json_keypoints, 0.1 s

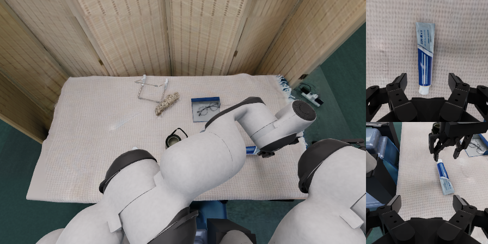R 336 -566 240, 4 72 -69, 100 -6 0, 85. L 422 -349 130, -1 -1 -100, -99 -14 1, 68. Camera 196 -23 861, 41 2 -91, 3 -100 -1
{"right": {"points": [330.9, -652.4, 323.4, 283.9, -562.9, 240.2, 388.4, -569.0, 240.4]}, "left": {"points": [423.4, -348.6, 250.1, 378.7, -355.4, 130.6, 465.5, -343.6, 129.6]}}

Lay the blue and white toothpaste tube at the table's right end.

{"done": true}
